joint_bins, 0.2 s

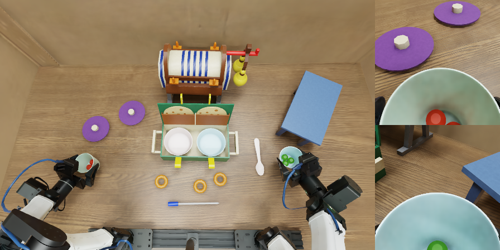R joints -47 71 24 0 -56 -52, 283 -341 137, 87 29 -40, 38 -91 16, 75. L joints 60 100 40 -10 61 71, 276 424 69, 83 -31 -46, -36 -93 -2, 91. Camera 148 -5 869, 33 3 -94, 0 -100 -3

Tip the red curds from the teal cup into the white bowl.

153 117 137 110 147 126 176 128 128 129 127 128 128 253
